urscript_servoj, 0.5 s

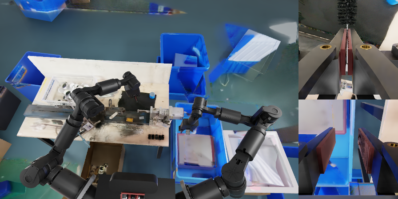R joints -17 30 25 -113 84 85 -105, 395 -289 134, 11 0 -99, 0 100 0, 32. L joints -44 90 -120 59 15 58 -67, 626 83 177, 18 -8 -98, 30 -95 13, 2. Camera -89 -45 1320, 53 2 -85, 6 -100 2
servoj([-0.2986, 0.5254, 0.4329, -1.9792, 1.4734, 1.4777, -1.8244]) # right
rq_move(161) # right
servoj([-0.7707, 1.5752, -2.1019, 1.0213, 0.2615, 1.0065, -1.1619]) # left
rq_move(250) # left

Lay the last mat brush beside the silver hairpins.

servoj([-1.0799, 1.3844, -2.2018, 1.6074, 0.1946, 0.7142, -1.1035]) # left
rq_move(251) # left
